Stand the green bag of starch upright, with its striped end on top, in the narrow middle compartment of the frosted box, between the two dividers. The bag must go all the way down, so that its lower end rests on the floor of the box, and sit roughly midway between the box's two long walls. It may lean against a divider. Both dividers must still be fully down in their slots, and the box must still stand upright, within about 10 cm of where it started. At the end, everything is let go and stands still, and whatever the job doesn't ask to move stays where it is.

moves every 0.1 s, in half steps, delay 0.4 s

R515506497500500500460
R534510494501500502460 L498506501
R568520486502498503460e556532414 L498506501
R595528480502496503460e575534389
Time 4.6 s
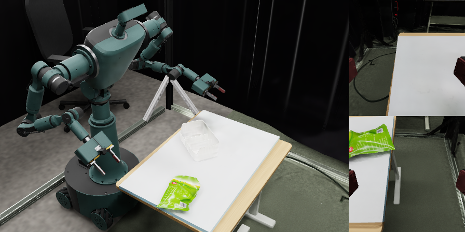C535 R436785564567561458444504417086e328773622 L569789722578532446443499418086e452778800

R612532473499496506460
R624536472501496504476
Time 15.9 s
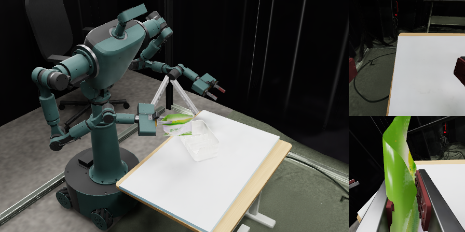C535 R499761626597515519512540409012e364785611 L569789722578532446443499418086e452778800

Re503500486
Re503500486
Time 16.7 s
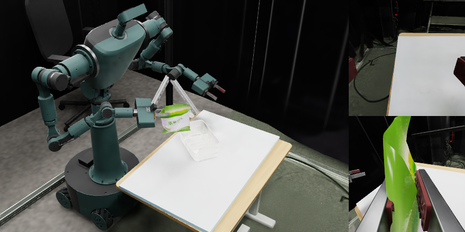C535 R497759633597513522517530406012e363785608 L569789722578532446443499418086e452778800

R528508524489496498490e533500478
R542514534483494497490e548500475
R552516542478492496490
R561518548477492494490
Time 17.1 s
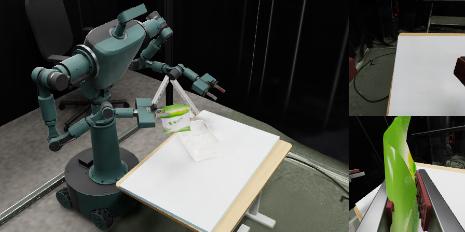C535 R498760634597513522517529406012e364785608 L569789722578532446443499418086e452778800

R563518551477492494490
R562518550477492494490e570490486
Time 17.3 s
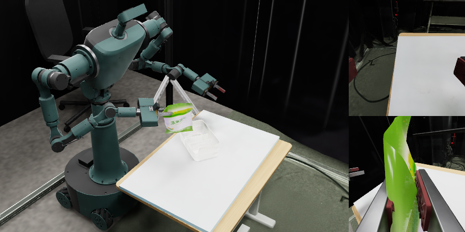C535 R501761637596513523519524405012e368785606 L569789722578532446443499418086e452778800

R557522546479492495490e564488484
R550524539479492495490
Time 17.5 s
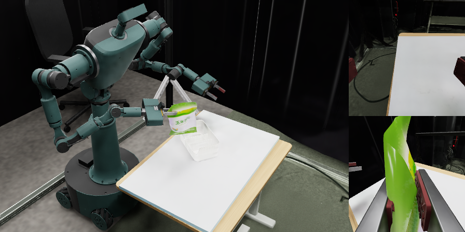C535 R507763642596514524522516404012e374785606 L569789722578532446443499418086e452778800

R533530528485494496490
R522536519491496497490
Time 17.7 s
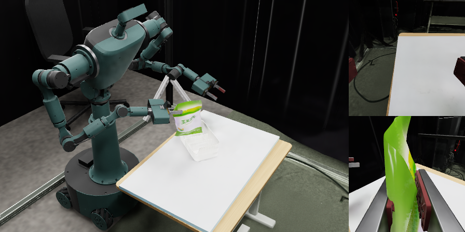C535 R514765647595514526525507404012e381784606 L569789722578532446443499418086e452778800

R510544508
R503546501
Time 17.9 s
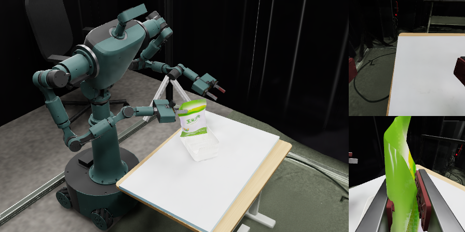C535 R520768652595514528528499404012e387783605 L569789722578532446443499418086e452778800

R501548497501500502490
R502548499
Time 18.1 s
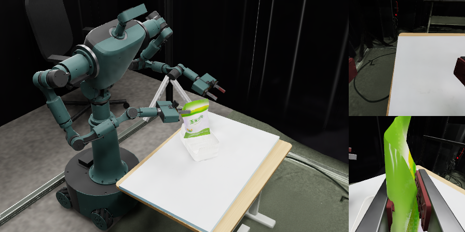C535 R523771655595514529530494405012e390783606 L569789722578532446443499418086e452778800

R501546497503500501490
R499542498
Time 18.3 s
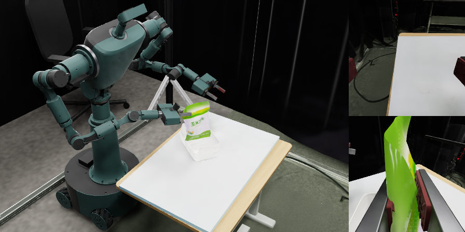C535 R524776655594514530531492405012e389783608 L569789722578532446443499418086e452778800

R500534500
R500526500
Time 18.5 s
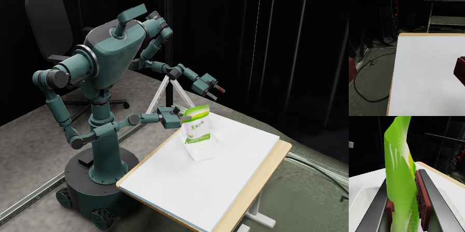C535 R524782655594514530531493405012e387784611 L569789722578532446443499418086e452778800

R500516500
R500508500
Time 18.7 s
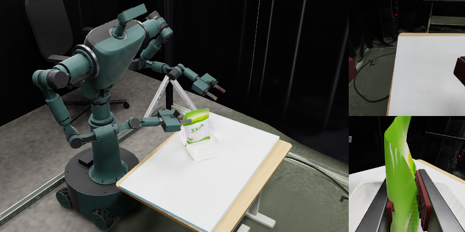C535 R524785655594514530531494405012e386784613 L569789722578532446443499418086e452778800

hold
hold
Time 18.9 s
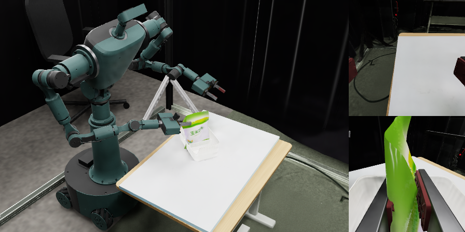C535 R524789655594514530531495405012e384785615 L569789722578532446443499418086e452778800

hold
hold
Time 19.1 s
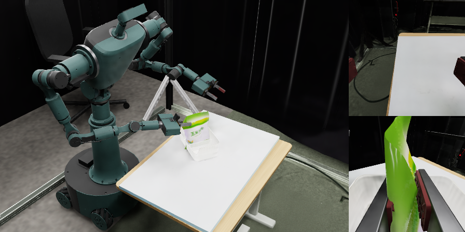C535 R524789655594514530531494405012e384785616 L569789722578532446443499418086e452778800

R500502500501502502540
R500500500500500500540
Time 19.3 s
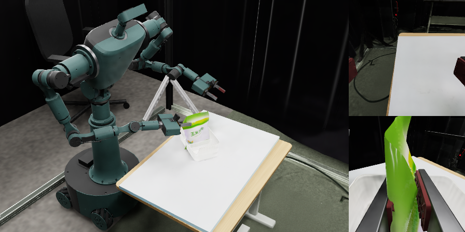C535 R524790655594514530531494405012e384785616 L569789722578532446443499418086e452778800

R500500500500500500540
R500500500500500500540
R502500499500500500528
R502500499500500500512
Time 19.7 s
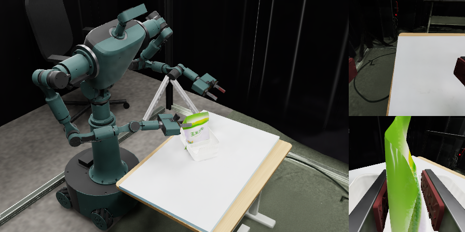C535 R524790655594514530531495405032e384785617 L569789722578532446443499418086e452778800

hold
hold
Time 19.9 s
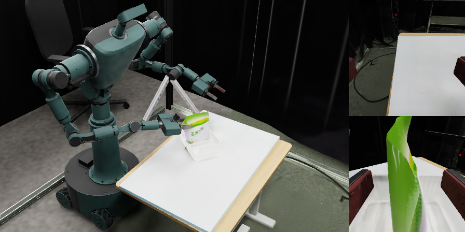C535 R524790655594514530531494405067e384785617 L569789722578532446443499418086e452778800

hold
hold
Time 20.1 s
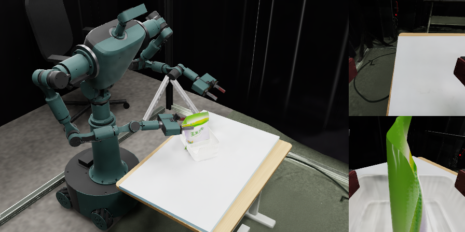C535 R524790655594514530531494405086e384785617 L569789722578532446443499418086e452778800

hold
hold
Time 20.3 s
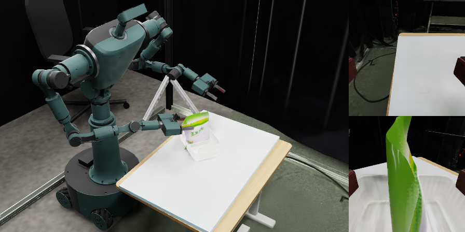C535 R524790655594514530531494405086e384785616 L569789722578532446443499418086e452778800

R491500497
R482498495
R462496490
R446492484
R431490476
R423486475
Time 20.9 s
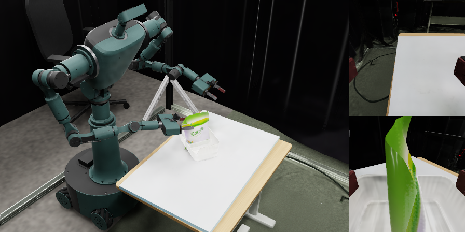C535 R523789654594513530531494405086e383785616 L569789722578532446443499418086e452778800

R416476475
R416468475
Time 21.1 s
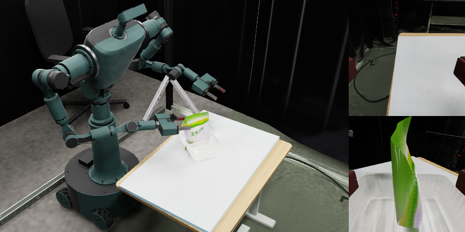C535 R519788653595513530531494405086e379785614 L569789722578532446443499418086e452778800

R424466476
R432466478
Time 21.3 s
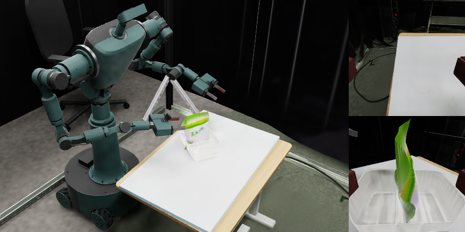C535 R509786650595513530531494405086e370785609 L569789722578532446443499418086e452778800

R453474484
R470484491e479490476
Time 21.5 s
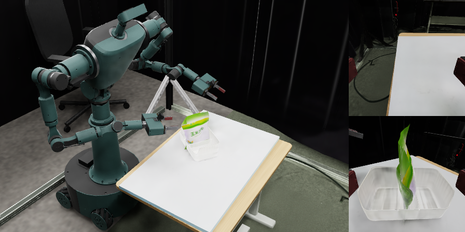C535 R502784648595513530531494405086e364785606 L569789722578532446443499418086e452778800

R486492497
hold
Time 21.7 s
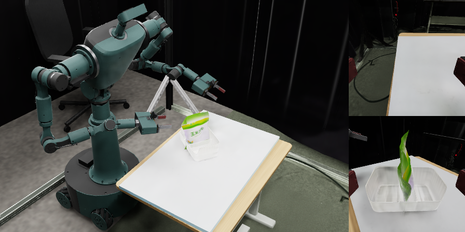C535 R494780645595513530531494405086e357783602 L569789722578532446443499418086e452778800

hold
hold
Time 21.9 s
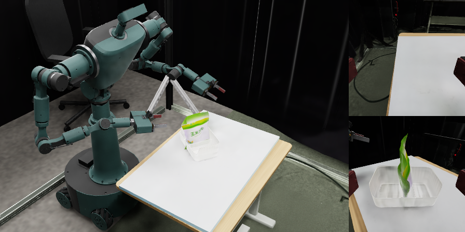C535 R490777644595514530531495405086e353782599 L569789722578532446443499418086e452778800

hold
hold
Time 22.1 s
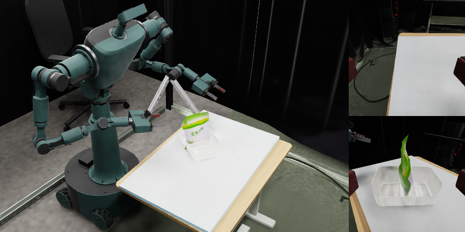C535 R489777644594514530531495405086e352781598 L569789722578532446443499418086e452778800

hold
hold
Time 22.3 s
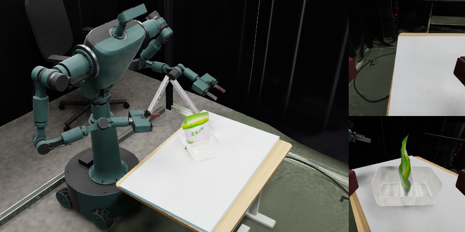C535 R489777644594514530531495405086e352781598 L569789722578532446443499418086e452778800

hold
hold
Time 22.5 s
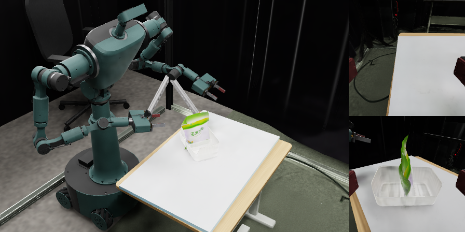C535 R489777644594514530531495405086e352781598 L569789722578532446443499418086e452778800

hold
hold
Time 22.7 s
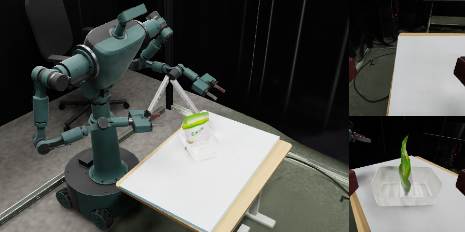C535 R489777644594514530531495405086e352781598 L569789722578532446443499418086e452778800

hold
hold
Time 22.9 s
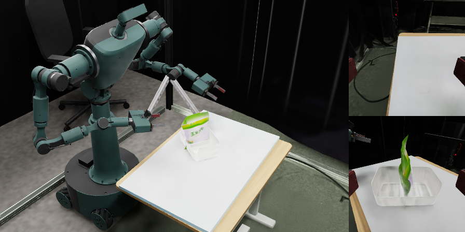C535 R489777644594514530531495405086e352781598 L569789722578532446443499418086e452778800

done
